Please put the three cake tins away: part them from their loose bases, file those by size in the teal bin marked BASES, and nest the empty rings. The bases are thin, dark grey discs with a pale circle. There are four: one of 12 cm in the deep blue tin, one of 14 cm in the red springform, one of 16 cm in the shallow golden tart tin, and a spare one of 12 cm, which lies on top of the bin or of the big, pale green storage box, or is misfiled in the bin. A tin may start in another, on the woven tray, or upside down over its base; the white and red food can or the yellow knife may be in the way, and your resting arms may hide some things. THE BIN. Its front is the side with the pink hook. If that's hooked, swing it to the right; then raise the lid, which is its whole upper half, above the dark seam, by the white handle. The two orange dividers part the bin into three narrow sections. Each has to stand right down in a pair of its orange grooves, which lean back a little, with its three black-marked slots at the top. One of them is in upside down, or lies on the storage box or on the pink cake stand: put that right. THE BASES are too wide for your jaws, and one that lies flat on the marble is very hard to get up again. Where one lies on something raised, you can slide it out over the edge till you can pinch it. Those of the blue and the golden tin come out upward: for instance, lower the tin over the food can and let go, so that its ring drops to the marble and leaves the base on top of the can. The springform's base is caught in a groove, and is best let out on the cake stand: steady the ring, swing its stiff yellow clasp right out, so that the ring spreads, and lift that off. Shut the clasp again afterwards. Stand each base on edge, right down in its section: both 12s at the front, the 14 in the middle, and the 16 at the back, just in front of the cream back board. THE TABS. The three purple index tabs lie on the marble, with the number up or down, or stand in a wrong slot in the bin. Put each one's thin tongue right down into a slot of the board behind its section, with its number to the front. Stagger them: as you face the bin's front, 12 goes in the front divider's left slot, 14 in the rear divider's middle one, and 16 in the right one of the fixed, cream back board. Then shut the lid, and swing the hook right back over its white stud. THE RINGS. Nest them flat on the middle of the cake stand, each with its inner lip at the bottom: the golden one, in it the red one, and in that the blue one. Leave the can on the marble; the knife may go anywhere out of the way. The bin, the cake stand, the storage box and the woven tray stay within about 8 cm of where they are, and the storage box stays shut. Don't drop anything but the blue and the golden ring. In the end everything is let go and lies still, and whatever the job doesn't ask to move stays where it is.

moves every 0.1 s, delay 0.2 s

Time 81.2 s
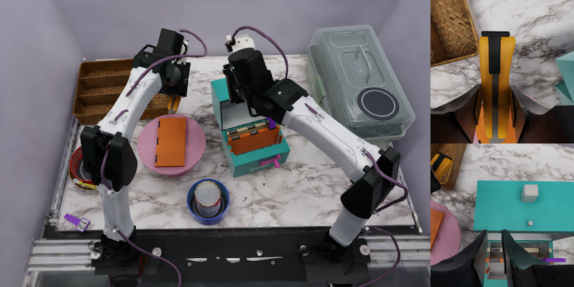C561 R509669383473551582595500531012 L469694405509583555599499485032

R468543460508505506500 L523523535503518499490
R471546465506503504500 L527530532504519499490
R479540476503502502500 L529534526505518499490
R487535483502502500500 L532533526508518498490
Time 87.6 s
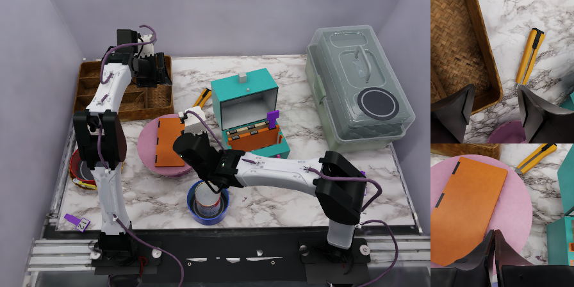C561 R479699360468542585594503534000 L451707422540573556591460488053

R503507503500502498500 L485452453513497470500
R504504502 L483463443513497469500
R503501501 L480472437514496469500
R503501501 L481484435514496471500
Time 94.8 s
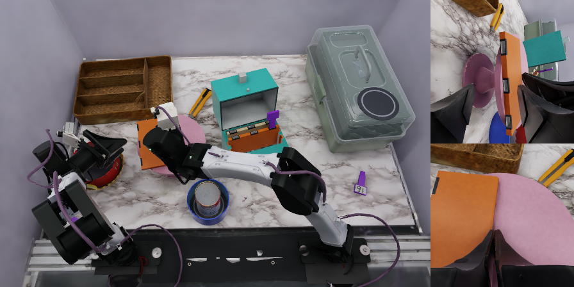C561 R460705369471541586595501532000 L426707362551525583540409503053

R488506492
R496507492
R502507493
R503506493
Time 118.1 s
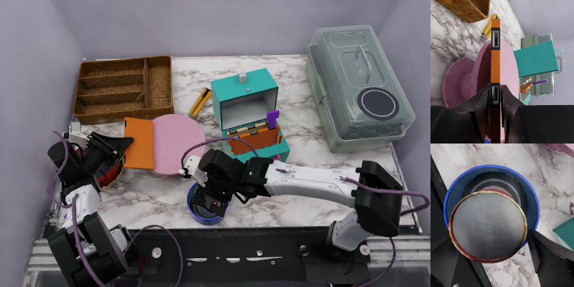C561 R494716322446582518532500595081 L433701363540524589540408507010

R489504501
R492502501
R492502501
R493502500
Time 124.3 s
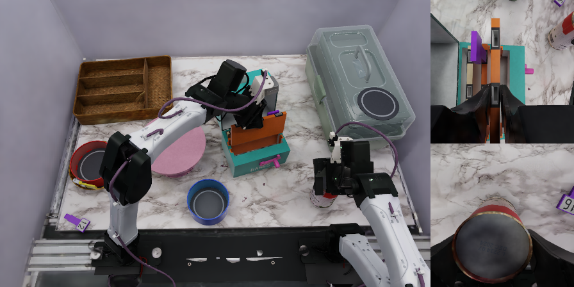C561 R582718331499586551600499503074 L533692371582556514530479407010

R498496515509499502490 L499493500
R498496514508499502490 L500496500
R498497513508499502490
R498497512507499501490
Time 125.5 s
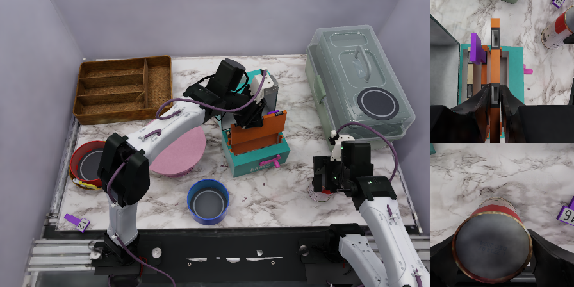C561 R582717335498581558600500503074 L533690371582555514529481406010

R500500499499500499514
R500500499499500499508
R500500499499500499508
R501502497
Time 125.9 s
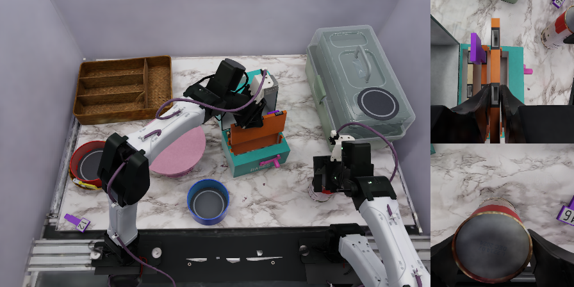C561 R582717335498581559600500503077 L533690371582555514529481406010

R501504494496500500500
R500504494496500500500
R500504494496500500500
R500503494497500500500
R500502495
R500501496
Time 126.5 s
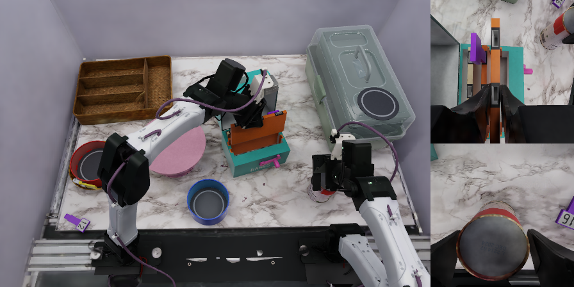C561 R582717336498580560600500503081 L533690371582555514529481406010

R500501497
hold
hold
hold
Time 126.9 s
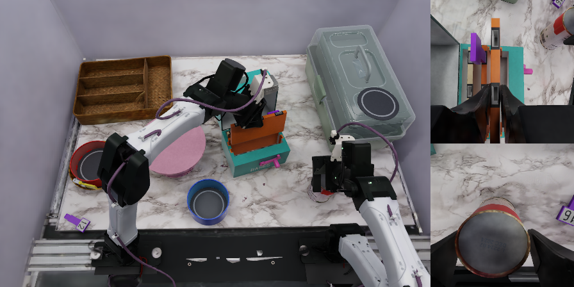C561 R582717335498581558600500503081 L533690371582555514529481406010

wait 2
L501502499501500499490
L502504497
L502507496
L500511494
L499514493
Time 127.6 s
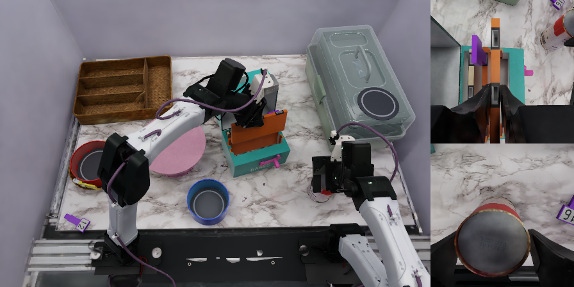C561 R582717335498582558600500503081 L533690372583554515529481406010

L498513494
L498511495
L497511496
L497509495
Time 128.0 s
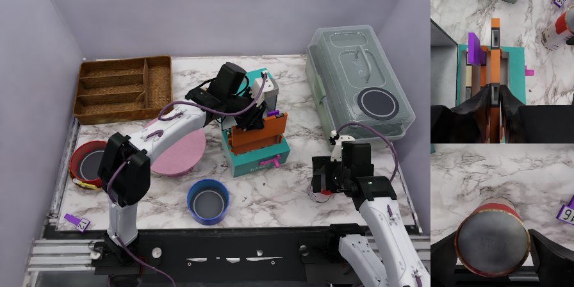C561 R582717335498582558600500503081 L534693371583554514529481406010

L497505495
L497502496
L497501496
L497501495
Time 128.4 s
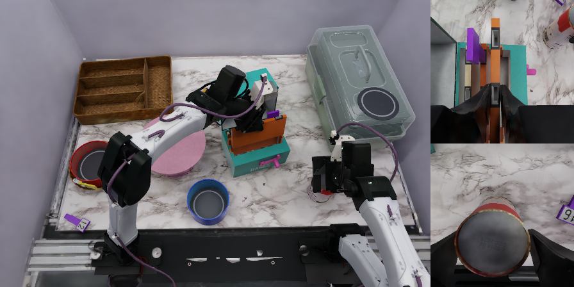C561 R582717335498582558600500503081 L534695371583554514529481406010

L497501495
L497500495
L498496497
L499495498
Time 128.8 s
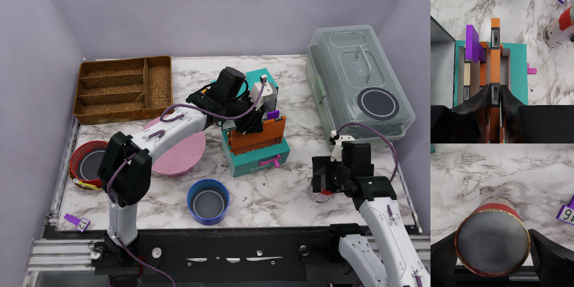C561 R582717335498582558600500503081 L533697370583555514529481406010

L499496499
L500498500
hold
hold
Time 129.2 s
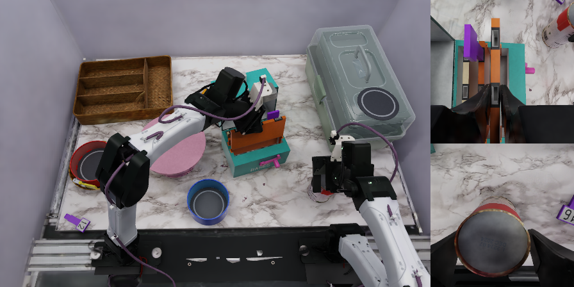C561 R582717335498582558600500503081 L533695370583554515529481406010

hold
L500503500499500500490
L500505500
L500508501498500501490
L501510501
L501511501498500502490
L501513501497500502490
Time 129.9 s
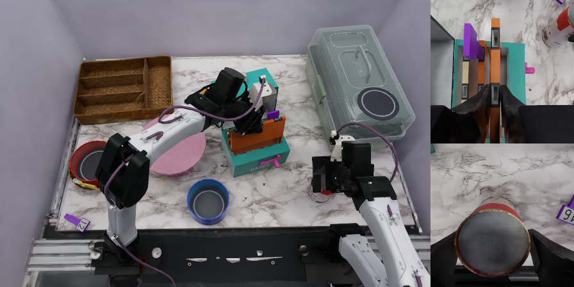C561 R582717335498582558600500503081 L533696369583554515529481406010

L501513501497500502490
L501513501497500502490
L501512501497500502490
L501513501498500502490
L501512501498500502490
L501511501
L501508501
L500504501
hold
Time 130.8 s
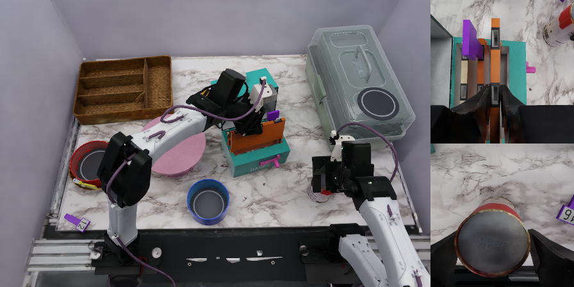C561 R582717335498582558600500503081 L533698369582556514530479407010

L499498501
L499498501
L499498501
L500498501
L500498501
L499498501
L499498501
L500498501
hold
L501501501502500498490
L502503501504500497490
L502510500504500497490
L502516499504500497490
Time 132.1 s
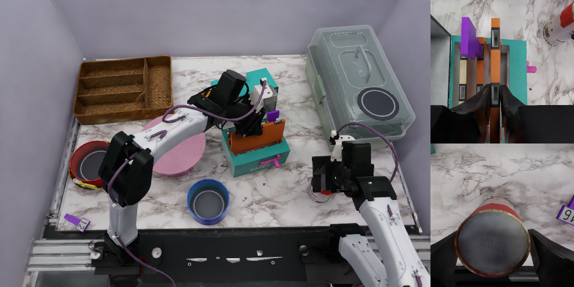C561 R582717335498581558600500503081 L533699369582556513530479407010

L503518498504500497490
L503519498504500497490
L502518498503500497490
L502516498503500498490
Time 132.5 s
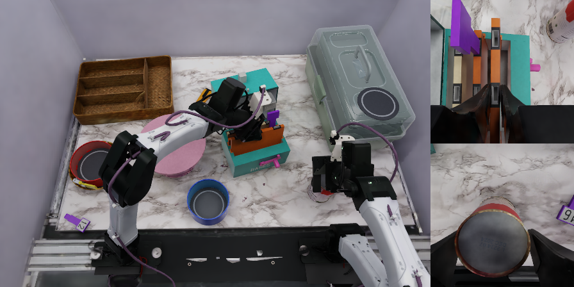C561 R582717335498581558600500503081 L533706368582556513530479407010

L501514498
L501513498501500499490
L500510498
L500507499
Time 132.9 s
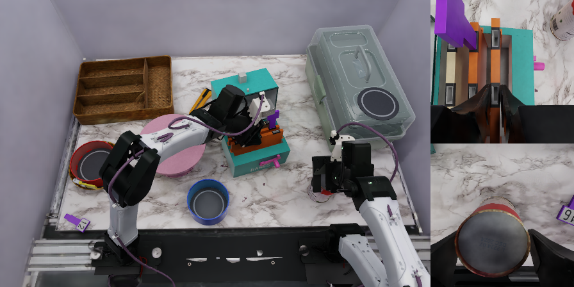C561 R582717335498581558600500503081 L534711367582555514530480407010

L500506499
L500506499
L500506499
L500506499
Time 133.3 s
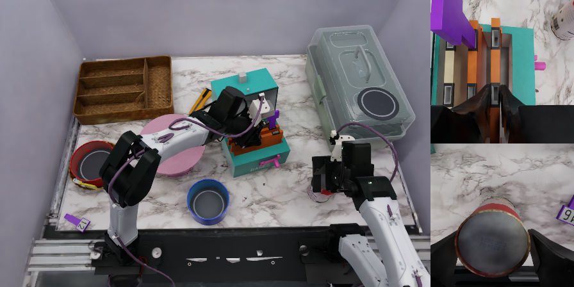C561 R582717335498581558600500503081 L534711367582555515530480407010

L500504500
L500503500
L500503500
L500503500
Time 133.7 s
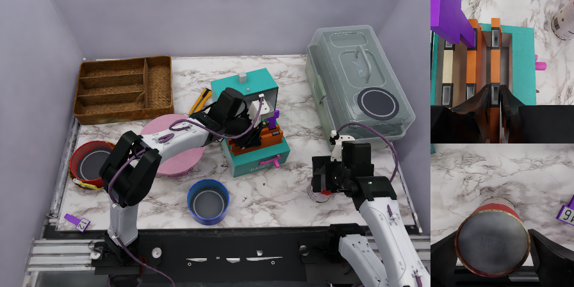C561 R582717335498581558600500503081 L534712367583554515529480406010

L500503500
L500503500
L500503500
L500502500
L500503500
L500503500
L500503500
L500502500500500500514
L500502500500500500508
L500502500500500500507
L497504502
L497505500
L497505500
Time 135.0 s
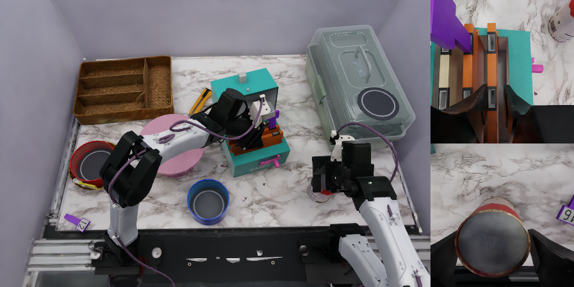C561 R582717335498581558600500503081 L535712366584552514528480406018

L497504500
L497504499
L497504499
L497504499
L497504499
L497504499
L497504499
L497504499
L497504499
L498504499
L498503499
L498503499
L498503499
R500491492499500500500 L492494497498500502500
R500481483498500500500 L487485496498500502500
R501473477 L481474495
R501470472 L477462495
R497477472496496499500 L474452495499500499500
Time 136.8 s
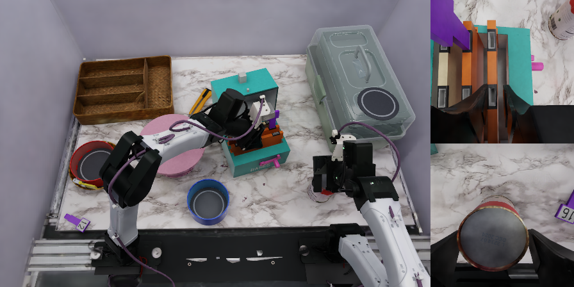C561 R582714334498581559600500503081 L534712366583554514528481406017

R492482474494492499500 L477442495502502496500
R481487483494483499492 L478436494504505493510
R471488490495476498492 L480432491506507491510
R458490497495467497487 L470431487507509489519
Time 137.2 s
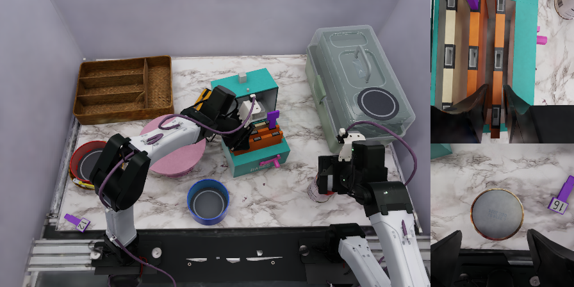C561 R581703330496578562600500506080 L523711364576564512534477409018

R448492500495461497493 L461432484507510488512
R443496497495458496488 L456436483507508487512
R441498494497457496492 L455444481506506487500
R440498490499456497487 L467456482505505489500
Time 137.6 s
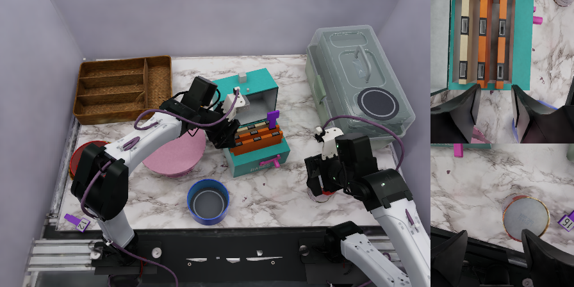C561 R568700330479581555593499538066 L509700363576564513534479408038

R440498487500456498492 L480462486505504489500
R440499484501457499487 L496467490505505489500
R439500480501456499492 L504471492505506489500
R437502477501457500486 L509472493505506489500
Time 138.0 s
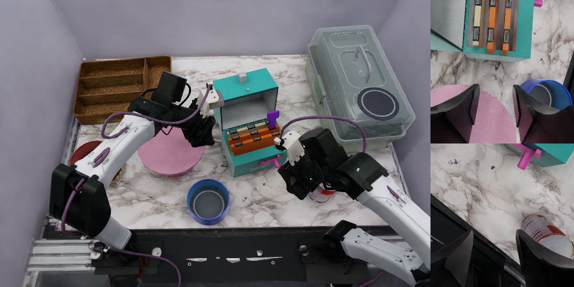C561 R550701327462585537567498574052 L495693361576562516536480409041

R435503476501457500492 L510472494506506489500
R433505475501459501487 L511471495506506489500
R432505474501460501492 L511471495506506489500
R430507473501462502494 L511471497506505490500
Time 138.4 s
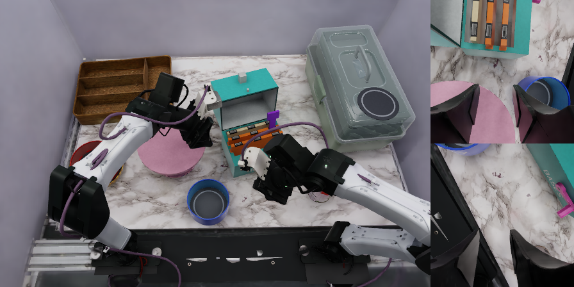C561 R531702320453586517531498595036 L494694360577562515535479409041

R428508472500464502500 L509477499505504492500
R432511474500469503500 L508484501504503494500
R437513475500473503500 L506491503502502496500
R453517480500480503500 L504494503
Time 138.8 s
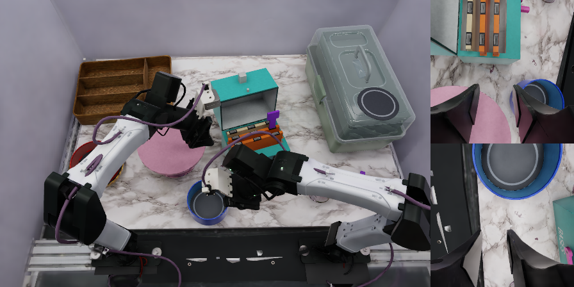C561 R510706313451587499495498600030 L496688358581557514531480407041

R466518484499485502500 L502496503
R483520489499490501500 L501498503
R493520492499494500500 L500500502
R497513493499495501500 L499503501
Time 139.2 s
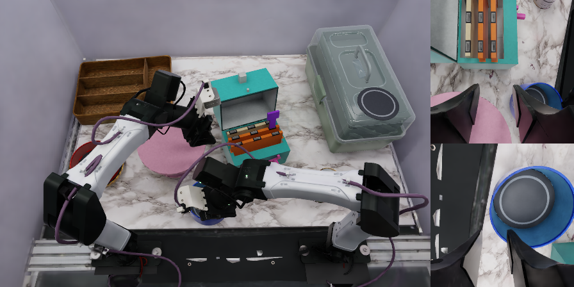C561 R496713308452587490477498597030 L497686359583554514528481406041

R501510492498496500500 L499504501
R504510491498496498500 L499504501
R505509491498496498500 L499504501
R506509491498496497500 L499504501
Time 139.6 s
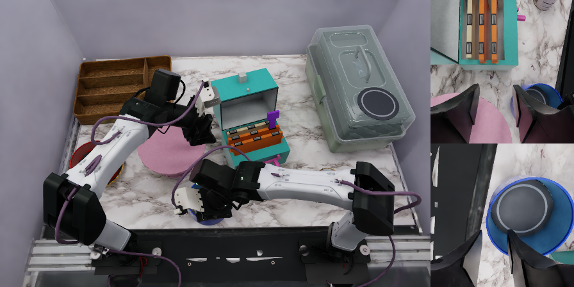C561 R494714309450586490475497597030 L497685359583553514528481406041

R506509491497496497500 L499504501
R506508492497497497500 L499503501
R505506494498498498500 L499503500
R504504496
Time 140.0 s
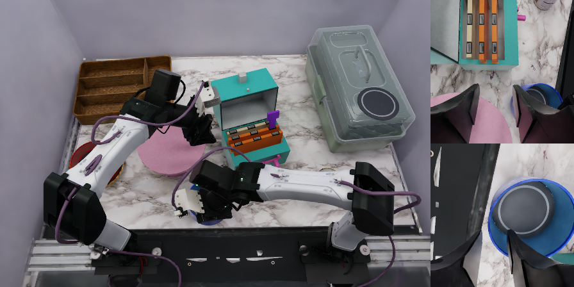C561 R494715308451586489474497596030 L497686359583553514528481406041

R503502498
hold
hold
hold
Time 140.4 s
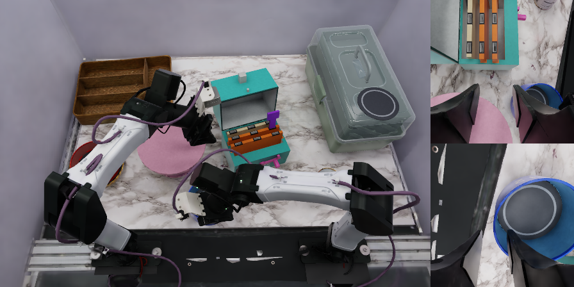C561 R495717306452587487472499596030 L497686359583554514528481406041

R498504500
R495509499500500502500
R496514500
R495517500
R495516500500500501500
R495514501
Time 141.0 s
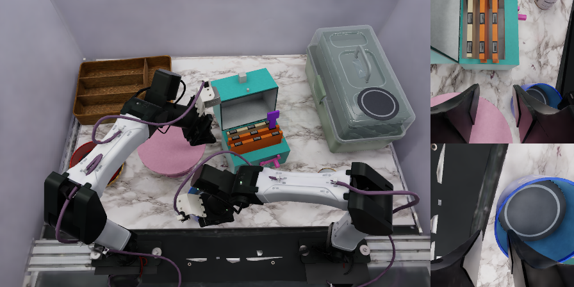C561 R496720306453587486472500596030 L497686359583554514529481406041

R495508501
R495504501
R493500501
R493499502
